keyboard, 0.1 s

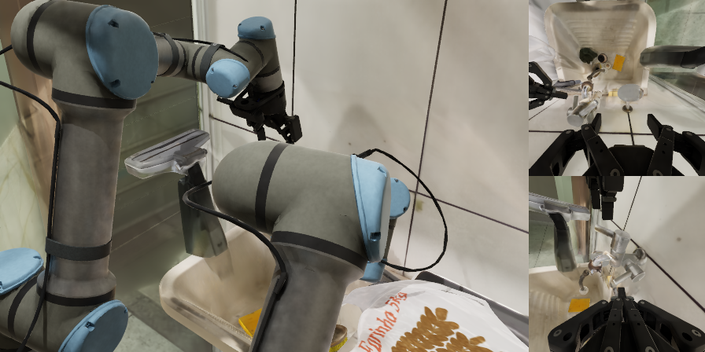R 160 720 1116, -21 53 82, 87 -28 40, 0. L 31 636 1226, 14 98 15, -77 1 64, 84. Camera 1163, 0 51 86, 100 0 0

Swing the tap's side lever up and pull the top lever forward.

R> d2 r12 s8 L> a13 r16 w4 x1
